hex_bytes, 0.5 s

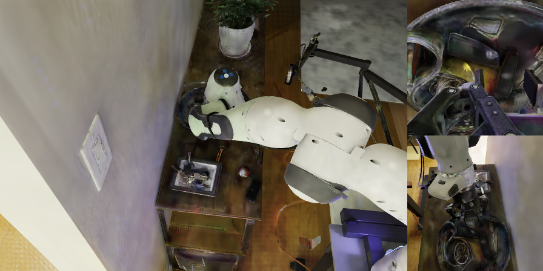R 27 953 862, -10 91 39, -99 -9 -4, 46. Camera 1046, 0 78 63, 100 0 0

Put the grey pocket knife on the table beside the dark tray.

70287992C85183A7AA7AF
